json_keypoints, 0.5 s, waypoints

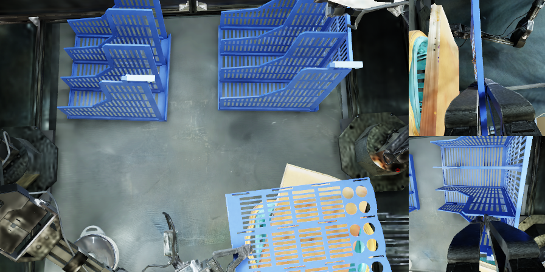R 223 -268 352, 21 17 -96, -3 -98 -18, 0. L -216 -93 225, 52 -86 1, -1 0 100, 2. Camera -156 -14 1044, 21 0 -98, -4 -100 0
{"right": {"points": [197.7, -287.8, 467.3, 223.1, -257.9, 353.5, 222.6, -277.6, 350.0]}, "left": {"points": [-278.2, 10.0, 223.9, -216.1, -92.6, 235.8, -215.8, -92.7, 214.0]}}

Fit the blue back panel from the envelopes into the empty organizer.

{"right": {"points": [222.1, -240.2, 443.9, 240.2, -171.1, 347.0, 240.3, -188.3, 336.8]}, "left": {"points": [-64.8, 72.5, 331.1, -63.2, -47.3, 318.5, -62.5, -43.5, 298.9]}}
